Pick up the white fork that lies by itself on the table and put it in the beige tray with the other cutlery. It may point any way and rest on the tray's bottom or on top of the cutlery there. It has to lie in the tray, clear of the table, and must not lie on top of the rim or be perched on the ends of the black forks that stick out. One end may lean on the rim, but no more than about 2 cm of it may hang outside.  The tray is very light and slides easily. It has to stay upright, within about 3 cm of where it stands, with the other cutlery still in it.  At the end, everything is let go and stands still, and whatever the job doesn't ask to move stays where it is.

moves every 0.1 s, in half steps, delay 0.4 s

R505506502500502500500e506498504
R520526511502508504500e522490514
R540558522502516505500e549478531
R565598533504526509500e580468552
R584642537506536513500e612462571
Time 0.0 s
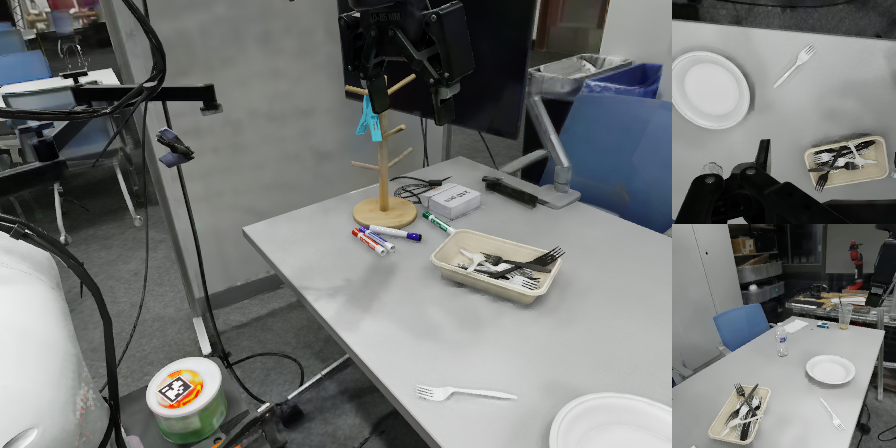C529 R515542365518598504441507580089e410476288

R595680537505544517500e640464589
R597710532504550518500e663474601
R591732523504556518500e675488609
R579744511502558519500e680506611
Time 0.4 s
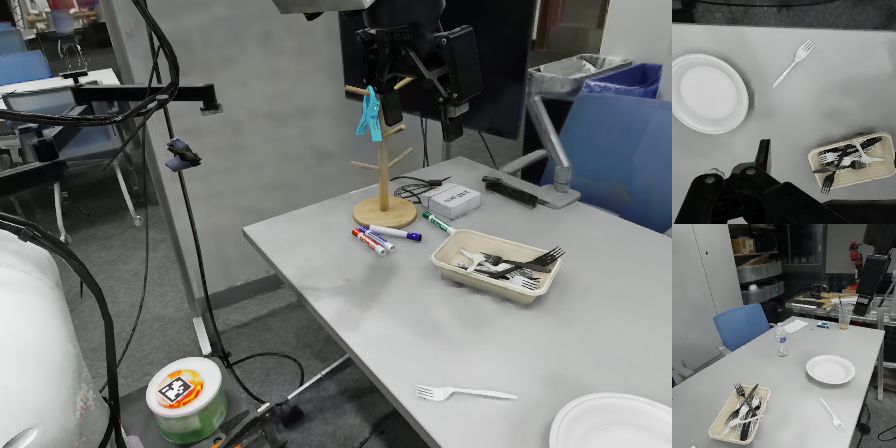C529 R521551368516599505448504586089e417474293

R562746497501558517500e677524608
R546738484498556516500e666538599
R529718476499552512500e650548587
R517688473498548510500e626552571
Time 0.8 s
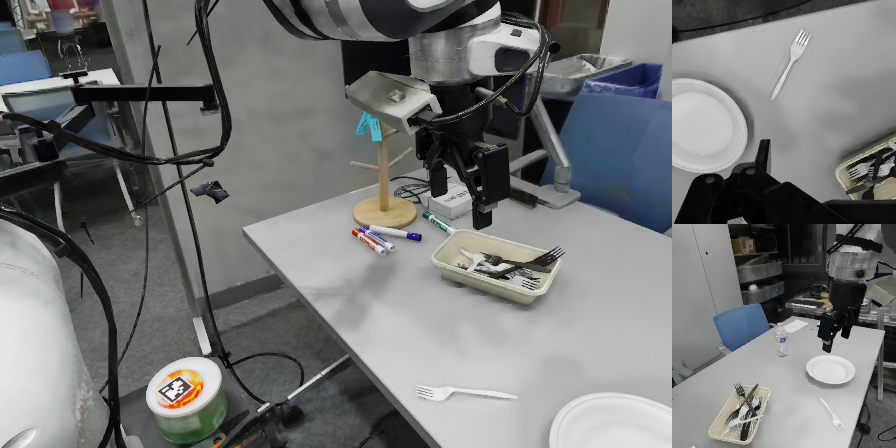C529 R534583372508600503471499596089e439471306

R509648476499538507500e599548555
R505598482500528504500e566536536
R507550490501518502500e534520518
R508516499500512500500
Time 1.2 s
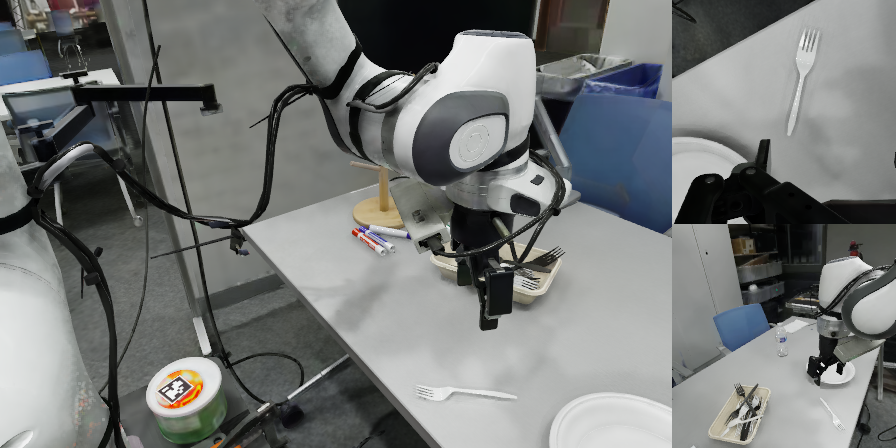C529 R539617369502600500497500600089e460476319

R507496501502508499500
R507492501
R504494498
R501494497
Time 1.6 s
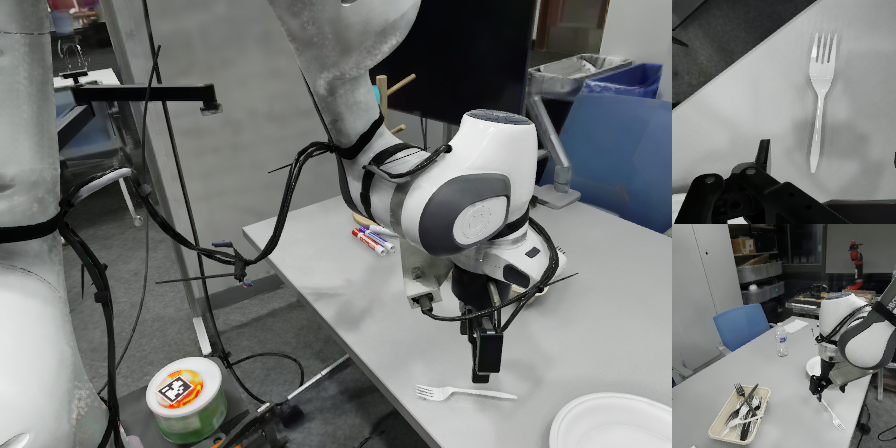C529 R538630367499600499507501600089e470481325

R501496497
R501496497
R499496498
R499496498
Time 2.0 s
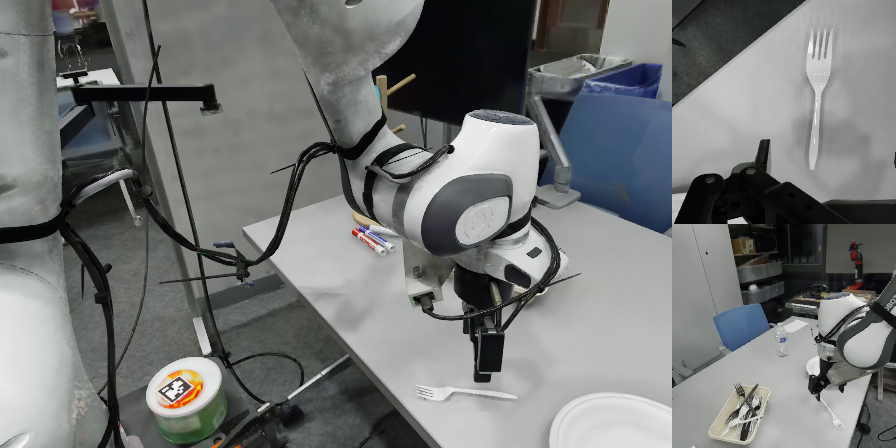C529 R539630367500600500508500600089e470481325

R497496499
R497496499
R497496499
hold
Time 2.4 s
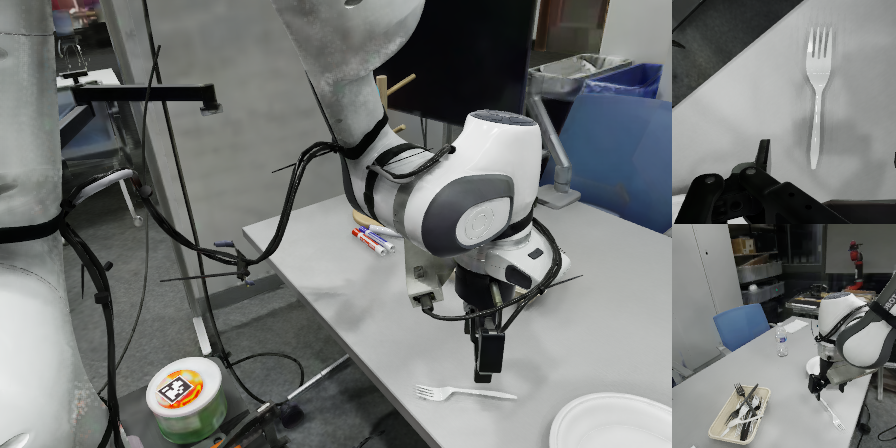C529 R540629367500600500509500600089e470481325

R497498497
R497500497
R497500497
R497502497
R497500497
hold
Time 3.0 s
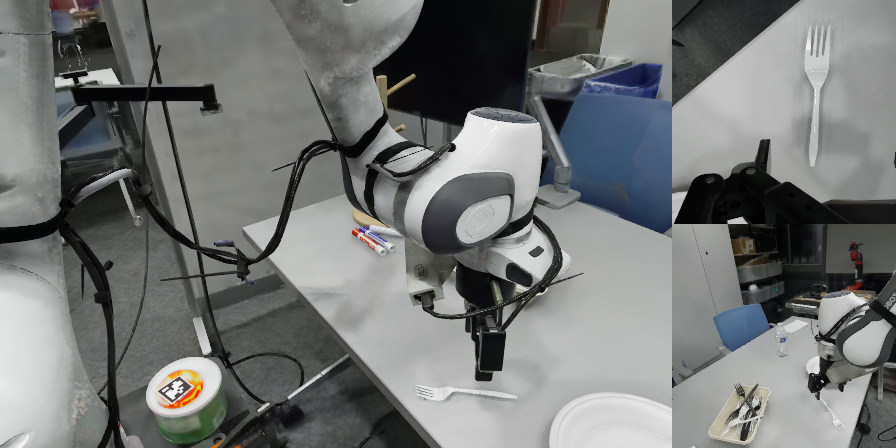C529 R540629367500600500509500600089e470481324

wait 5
R500528500500498500471
R500550500500498500471
R500566500500498500473
R503574501500498500484
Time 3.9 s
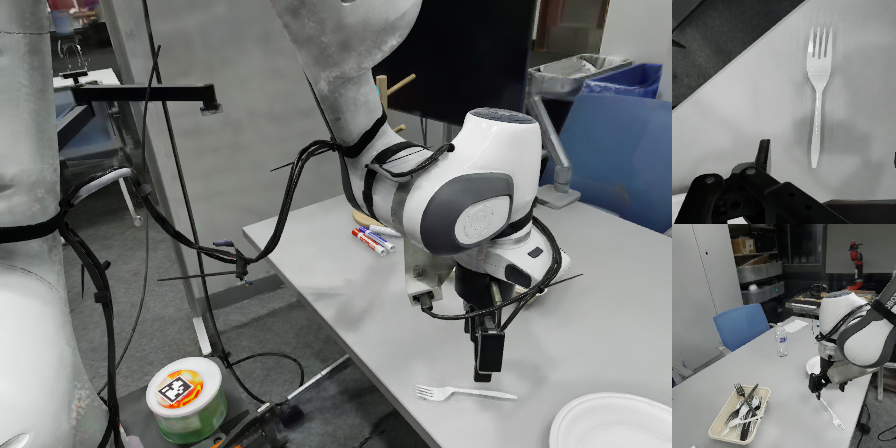C529 R539629367500600500509500600089e470481324

R506570504500498500484
R509562505500498500490
R512550508500498500492
R515542509
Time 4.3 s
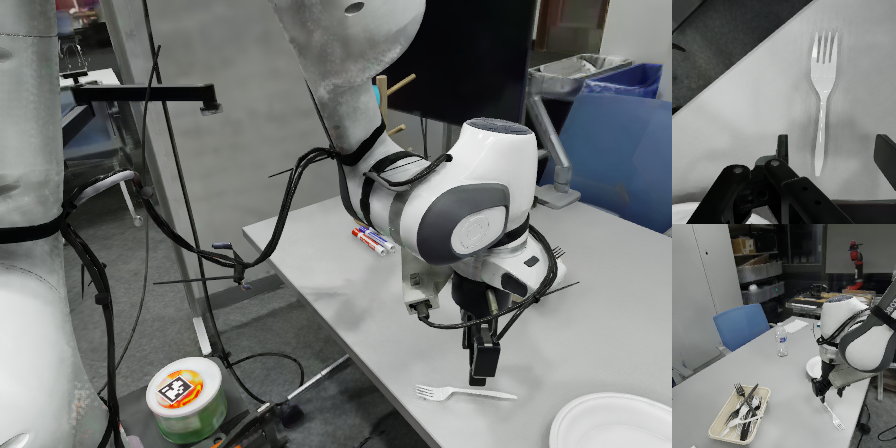C529 R538634366500600500509500600059e472482326

R517534510
R517534510
R516534511
R516532511
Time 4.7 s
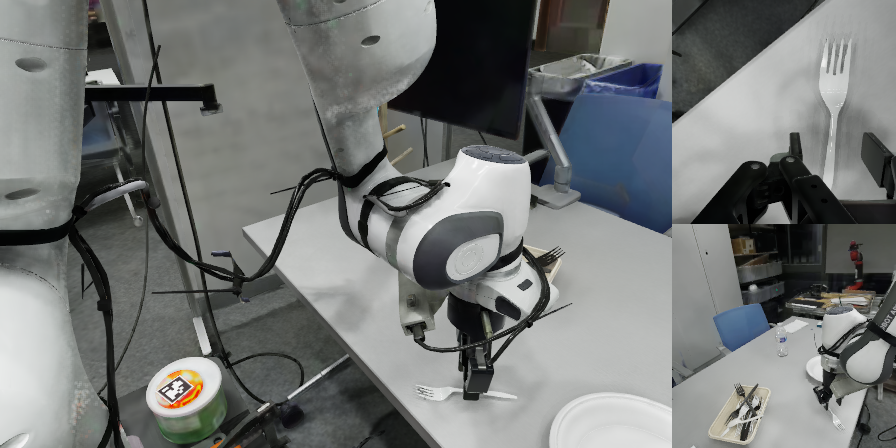C529 R537640365499600499509501600049e476485328

R515532509
R515530509
R515526509
R515522509
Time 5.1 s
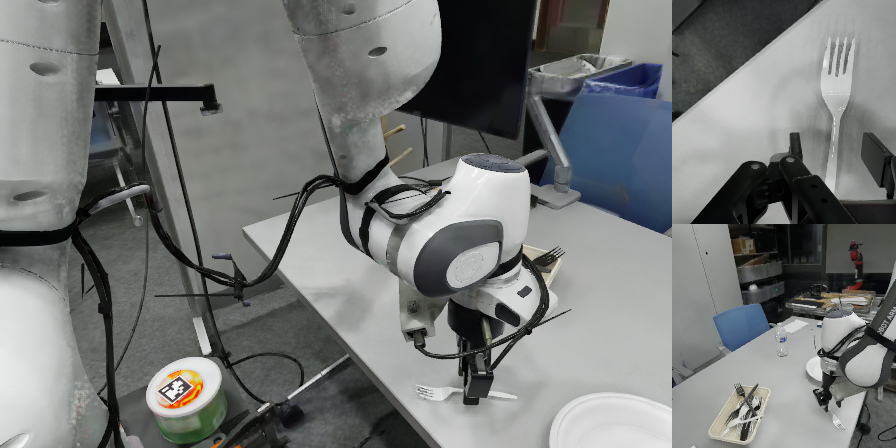C529 R537642365499600499509501600049e477486329

R516518511
R516518511
R512516508
R509514505
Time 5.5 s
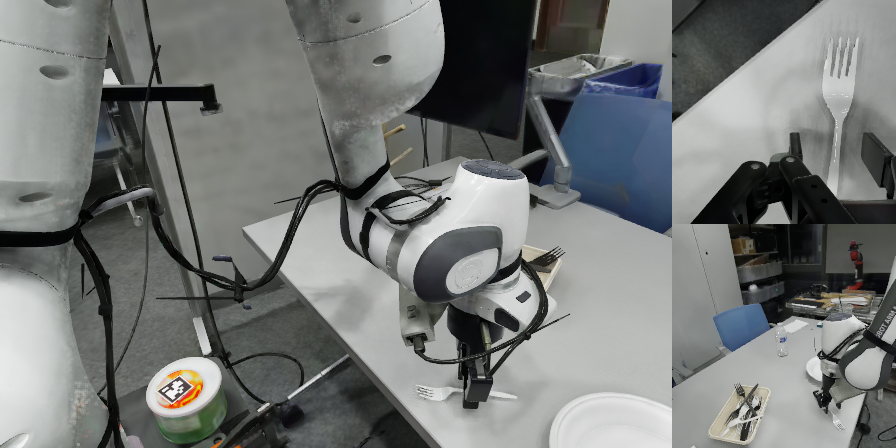C529 R537644365499600499509501600049e479487330

R503508503
hold
hold
R498494501
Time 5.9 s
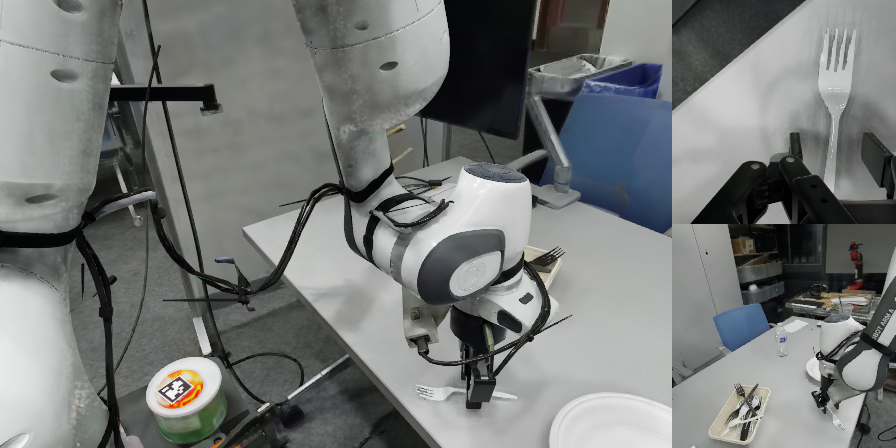C529 R539646366499600500509500600049e480489331

R497494499
R497496499
R497496499
R497496499
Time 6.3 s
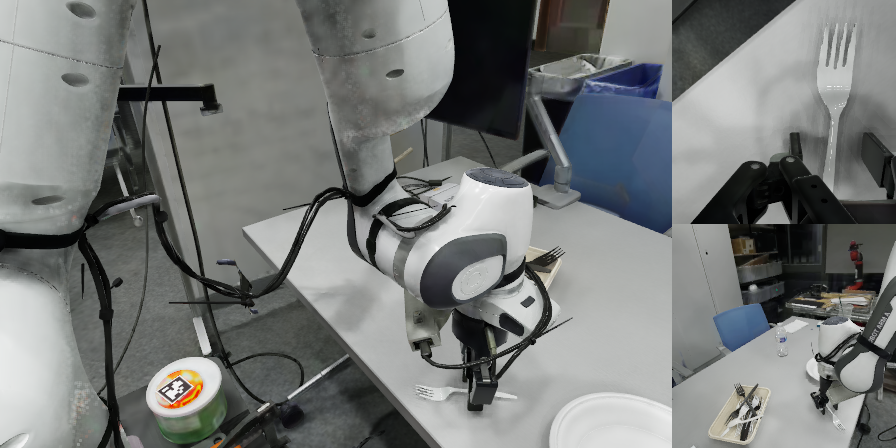C529 R539646367500600500509500600049e481490331

R497496499
R497496499
R497496497
R497496497
R497496497
R497496497
R497496497
R497498497
R497498497
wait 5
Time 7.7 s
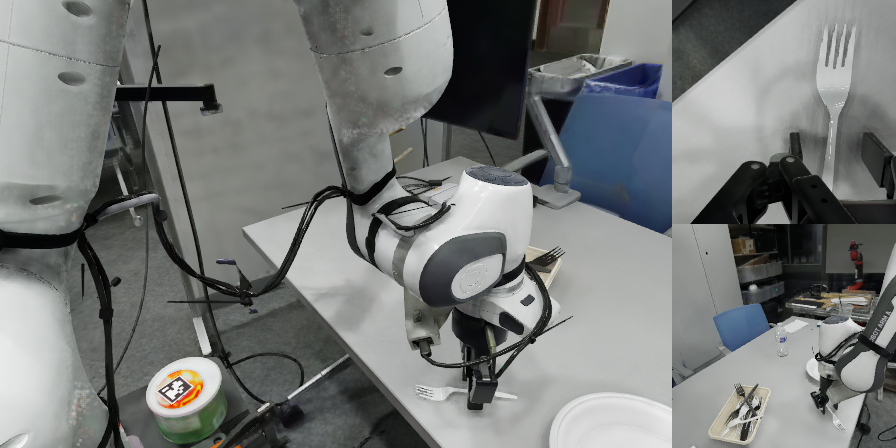C529 R539646366500600500509500600049e481489331

R500500500500500500460
R500500500500500500460
R500500500500500500460
R500500500500500500465
R500500500500500500475
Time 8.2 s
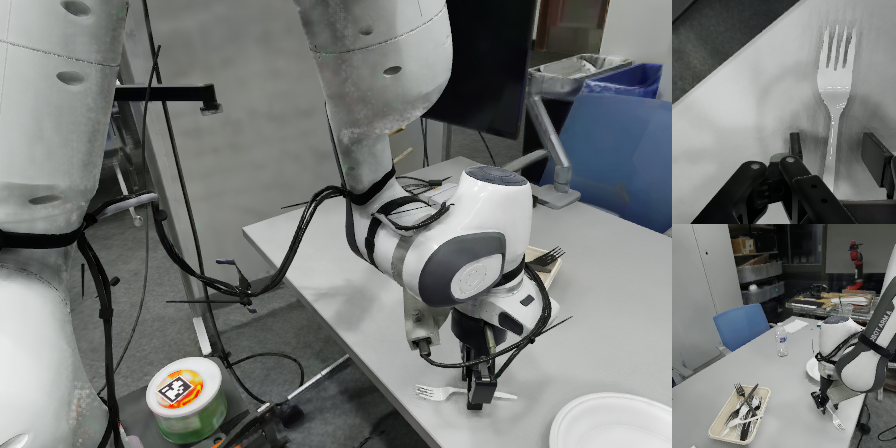C529 R539646366500600500509500600047e481489331

R500500500500500500485
R500500500500500500494
R500500500500500500494
R500500500500500500494
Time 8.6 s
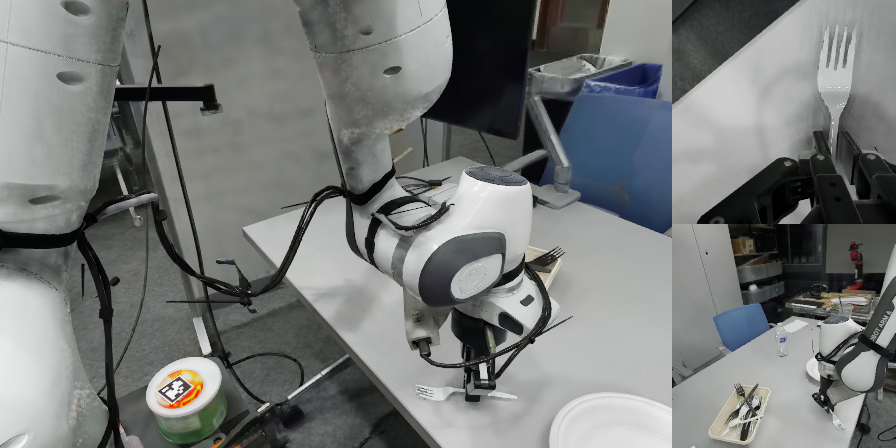C529 R539646366500600500509500600007e480489331

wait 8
R501482502
R502464504
R504430514502504499494
R508402523504508498494
R516384550505516498494
R522376574507522497494
R526396589507524497494
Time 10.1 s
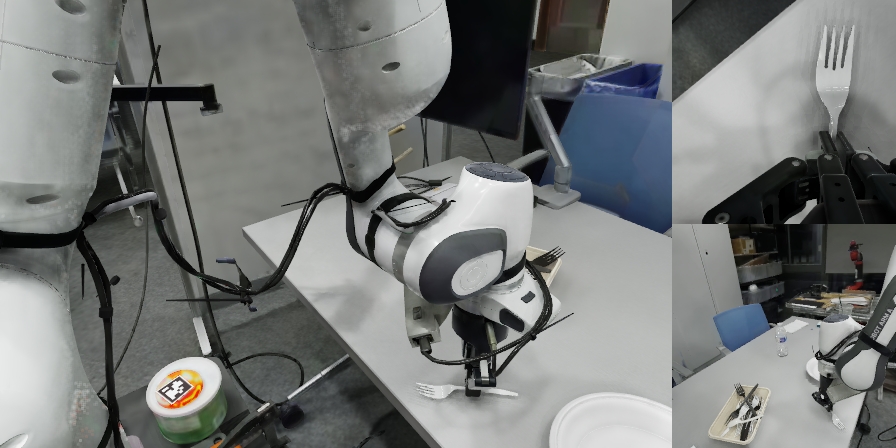C529 R540643367500600500508500600007e478487329

R528422597505524498494
R528446599506522499494
R522474575503518501494
R526486578503518503494
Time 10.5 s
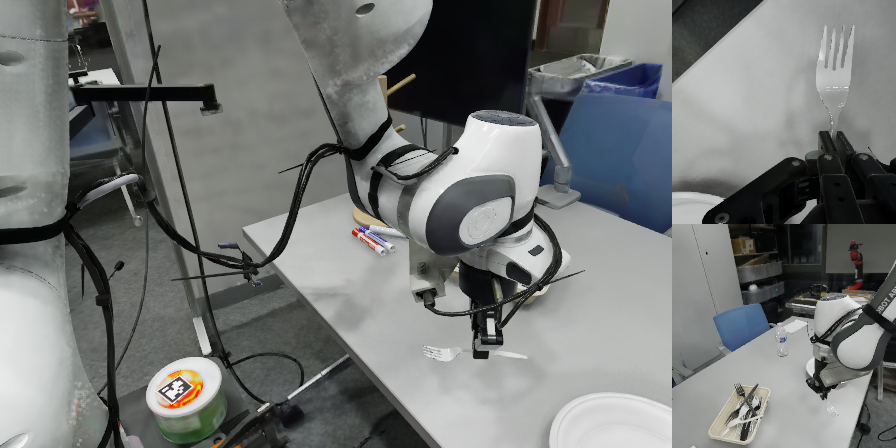C529 R543626374503600503514497599007e471482326

R533492584503518503494
R539494599504520500494
R533502586504516500494
R533508590504516500494
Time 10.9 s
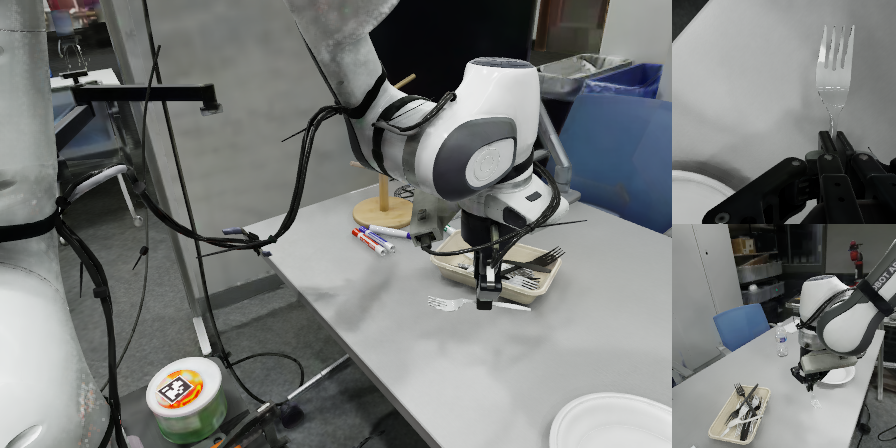C529 R546617385505600505521494598007e468481327

R535512594503518503494
R541512602503520503494
R534514588503516503494
R537518593503516501494
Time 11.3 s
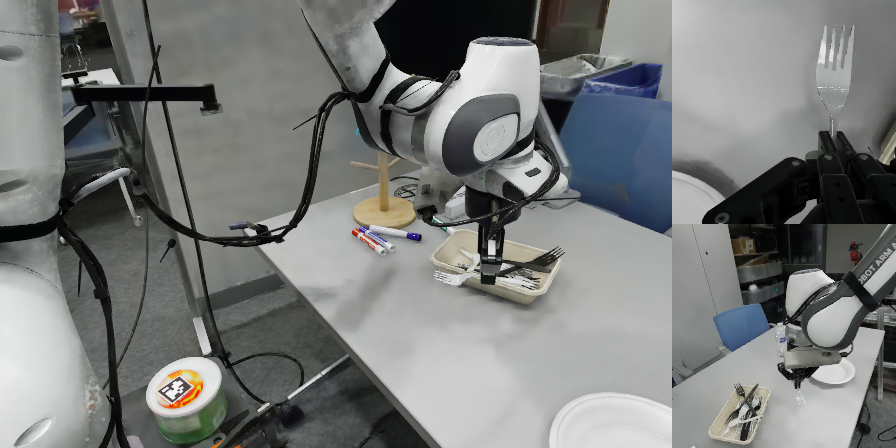C529 R550613395507599508526491596007e470482330

R538522597504518500494
R542522606504520500494
R534524588503516501494
R535528589503516501494
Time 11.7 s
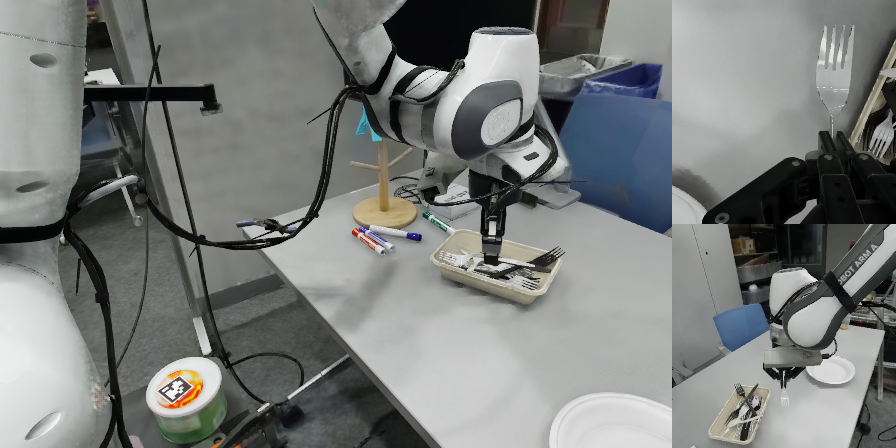C529 R554612406508599509531489594007e473486334

R539532592503518501494
R543534603503520501494
R536534587503516501494
R537542589502516499494
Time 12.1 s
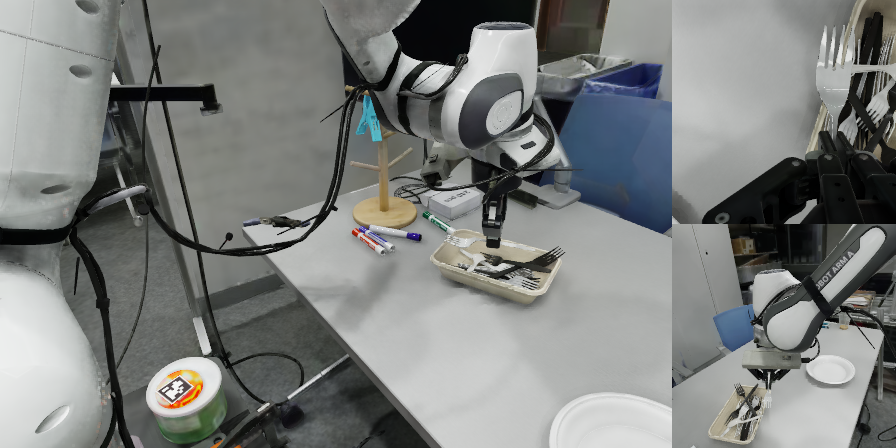C529 R558612417509599512537486592007e476491339

R538548590502518499494
R542554600502520499494
R533548584502516499494
R531566580500512500494
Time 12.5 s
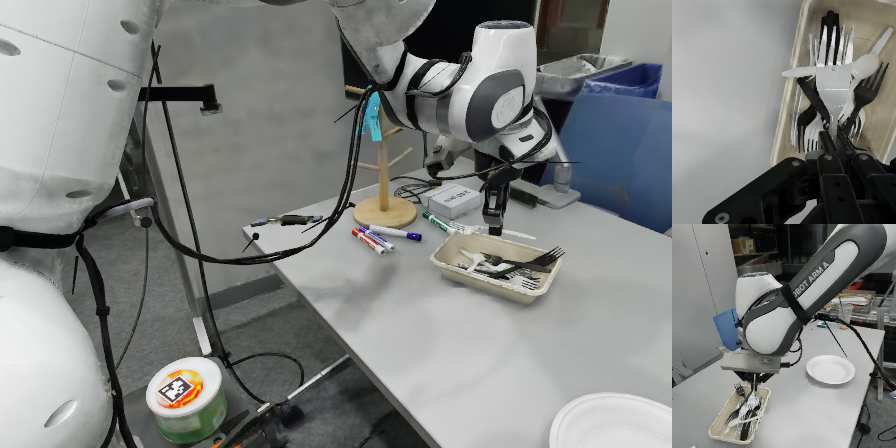C529 R563613428511599513542483589007e479497345

R529578575500510500494
R530584572500510500494
R525580566500510500494
R518580551498508501494
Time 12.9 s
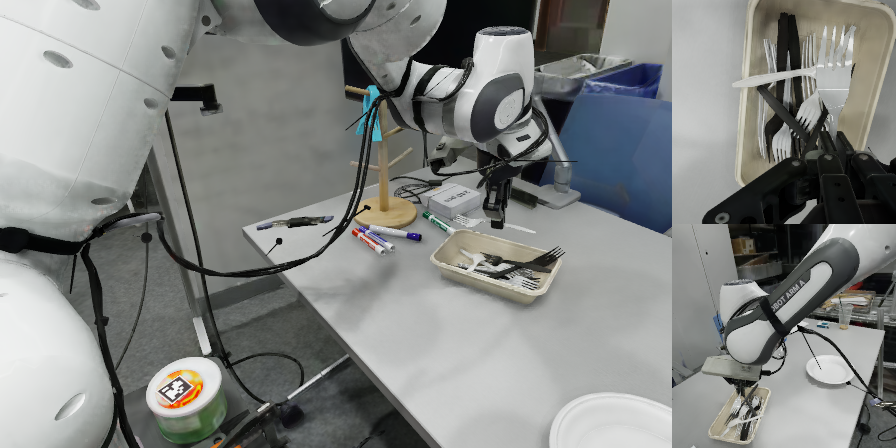C529 R567616438512598515547481586007e483505351

R511574539498506501494
R507568530
R503560523
R501554522
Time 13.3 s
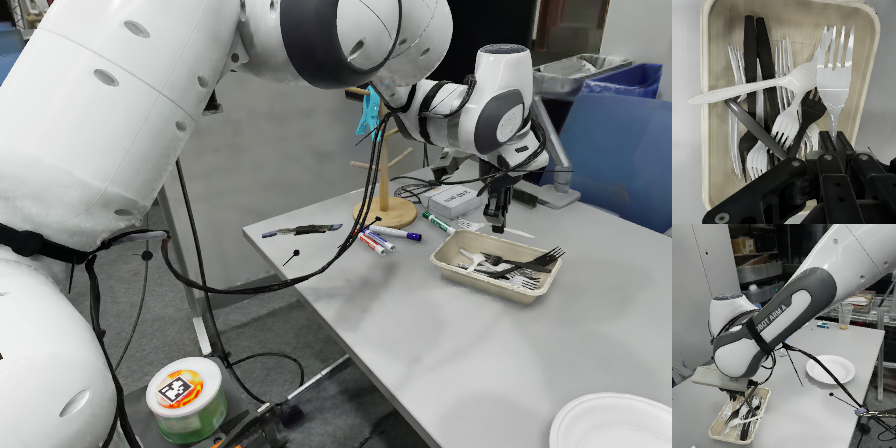C529 R570624445513598515549481585007e486513355

R500548520
R498546521
R497546519
R497548517
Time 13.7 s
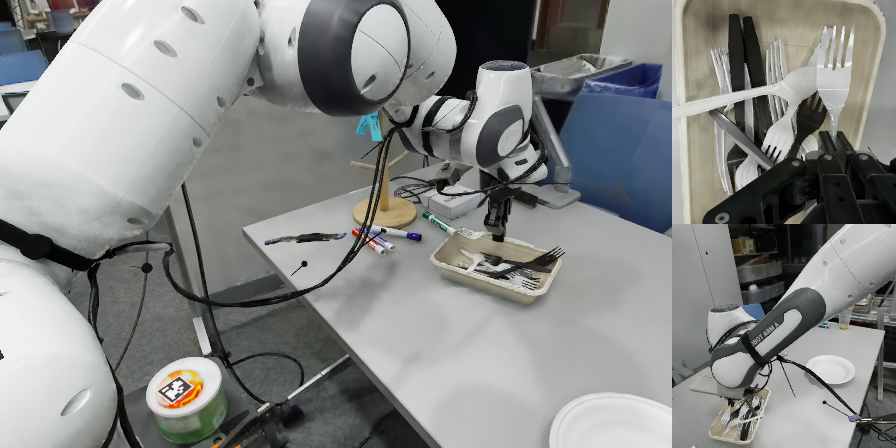C529 R571630446512598515549481585007e488519357

R497544517
R497538517
R497534519
R497530519
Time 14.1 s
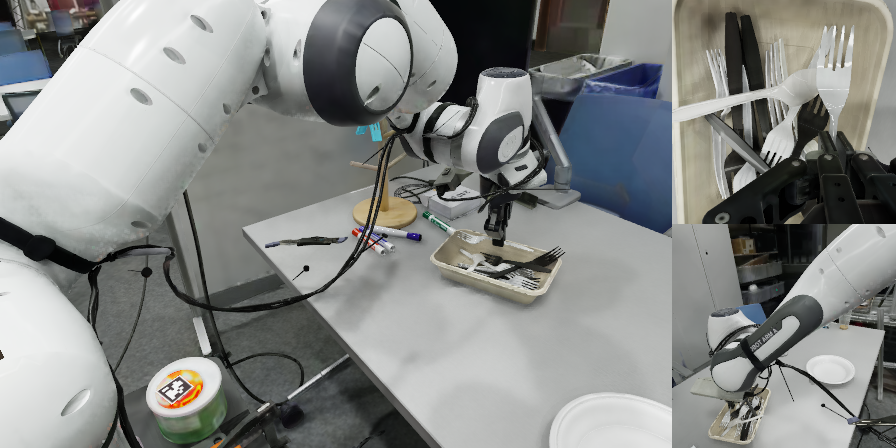C529 R571632446512598514549482585007e488521358

R497528519
R497528517
R497528517
R499520512
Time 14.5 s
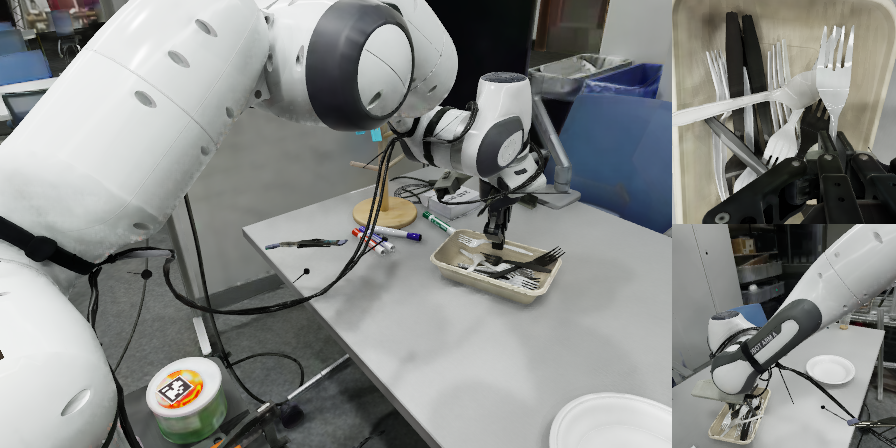C529 R571634446512598514549482585007e488522359

R503512507
R504502500
R505494498
R503492497
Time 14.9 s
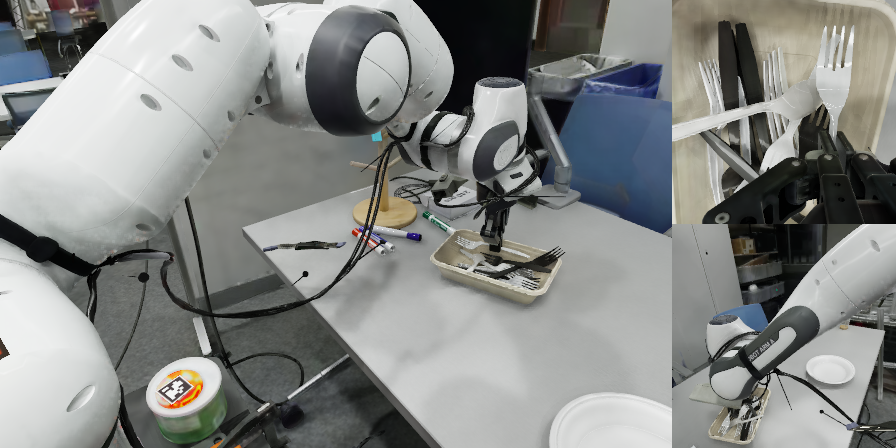C529 R570637448512598514551482584007e488524360

R498494496
R496498495
R494498496
R494498496
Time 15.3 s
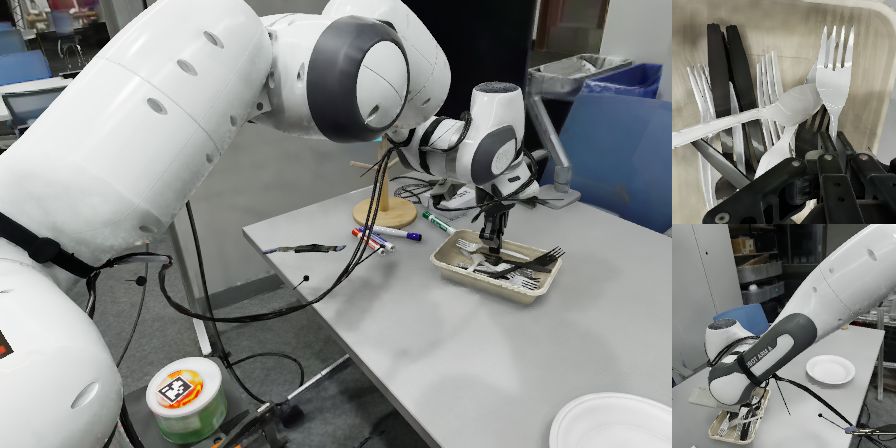C529 R572638449514598514551481584007e488526361

R494498496
R494498496
R494498496
R494498496
R494498496
R494498496
R496498495
R496498495
R497496497
R498498496
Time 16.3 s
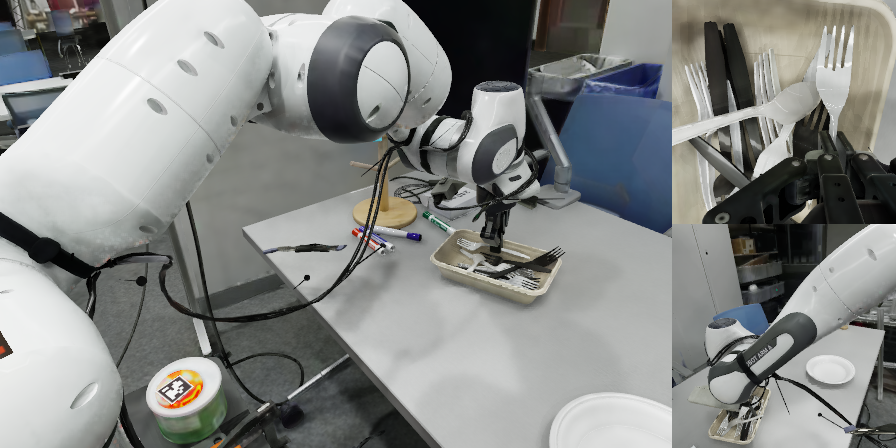C529 R571638449513598514551481584007e488526361

hold
hold
hold
hold
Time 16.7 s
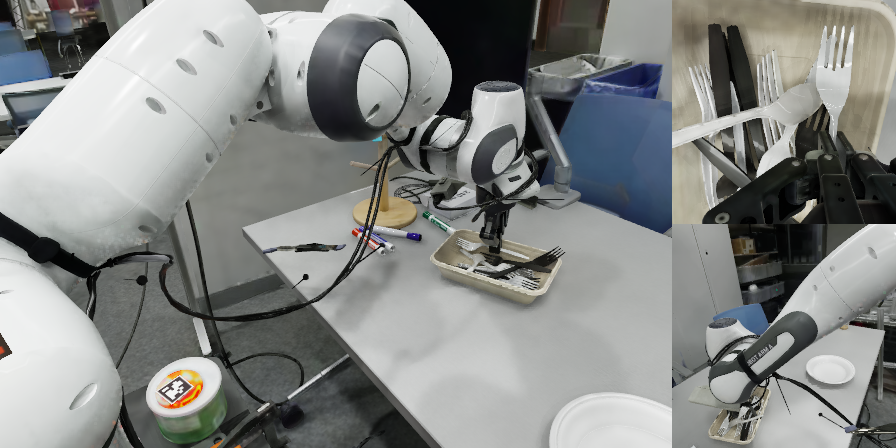C529 R571637449513598514551481584007e488525361

R503500501499500498514
R503500501499500498511
R503500501499500498511
hold
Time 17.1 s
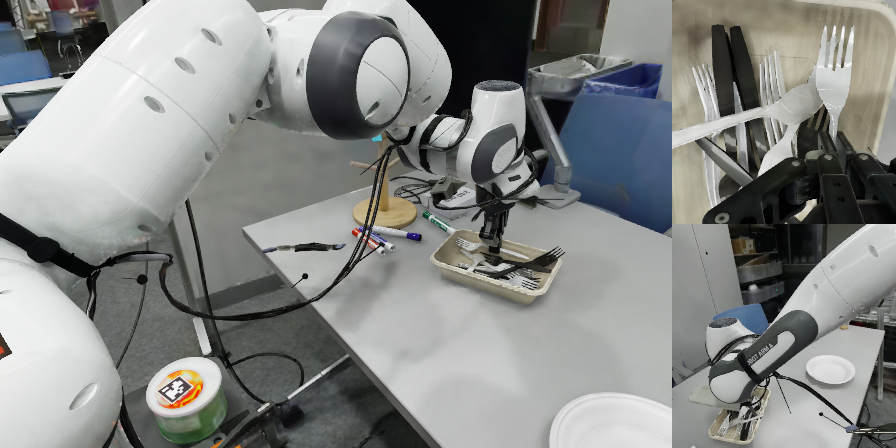C529 R571637448513598514551482584007e488525361

hold
hold
hold
hold
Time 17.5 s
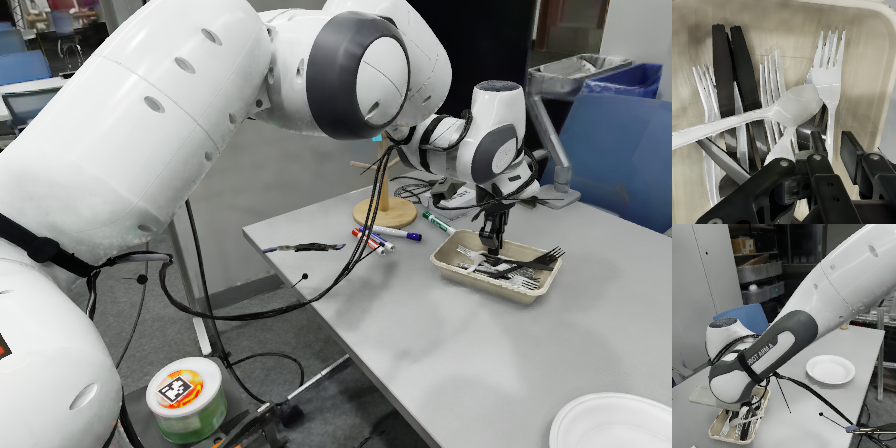C529 R571637448513598514551482584018e488525361

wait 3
R499476498
R495450493
R490408487
R479376477
R473360468
R467356464
R470400467
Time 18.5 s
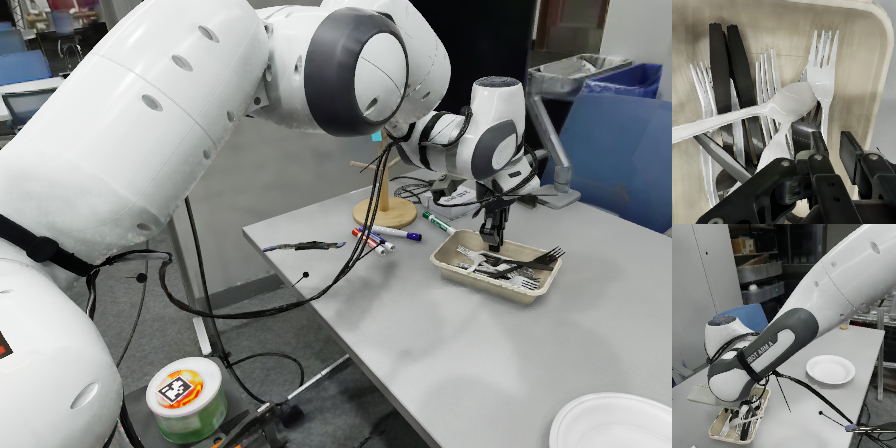C529 R571633449514598515551480584018e487522360

R474448472
R482488479
R487512486
R491516491
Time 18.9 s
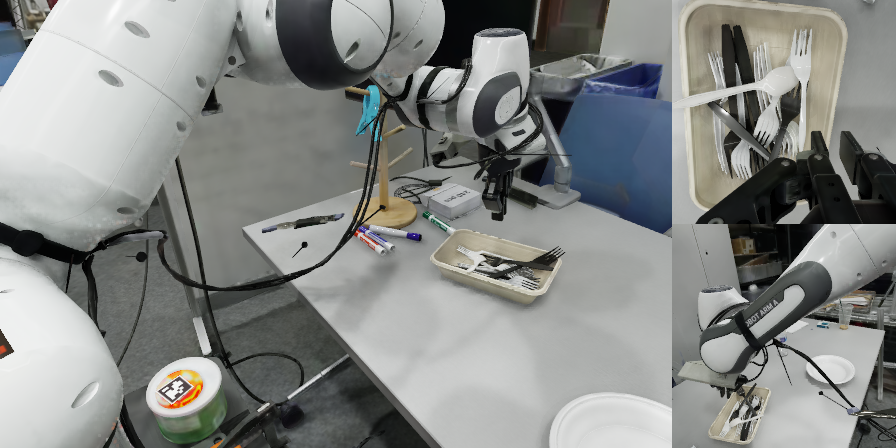C529 R570612447514598515551480584018e483511356

R495510493
hold
hold
R503496503
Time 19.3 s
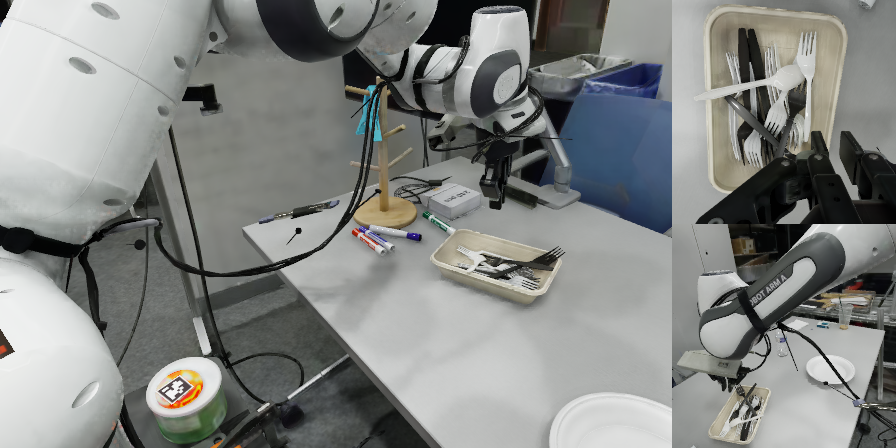C529 R568610445513598514551481584018e481507354

R503496503
R502496504
hold
hold
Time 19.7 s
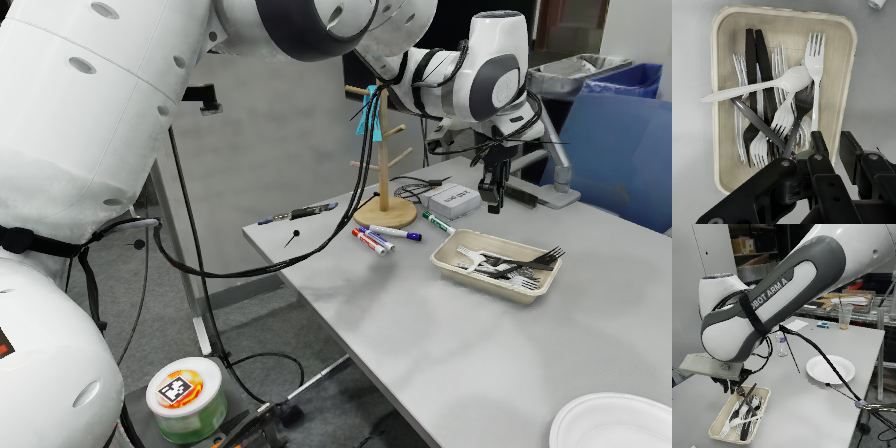C529 R567611444513598513551482584018e481507354

hold
hold
hold
hold
